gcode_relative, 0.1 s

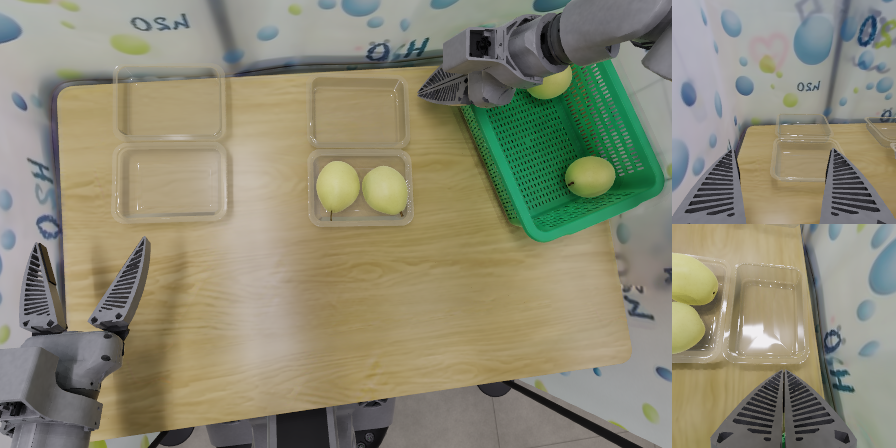R 577 -247 76, 18 33 -93, 98 -4 17, 0. L 339 256 157, 92 -1 -39, -1 -100 0, 119. Base. Camera 290 -6 712, 11 -11 -99, -7 -99 10

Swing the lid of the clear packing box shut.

T1 G91 G1 X1.8 Y0.8 Z-11.5 A-0.1 B-0.1 C0.0 S0.3
T2 G91 G1 X0.0 Y0.0 Z0.0 A0.0 B0.0 C0.0 S119.2
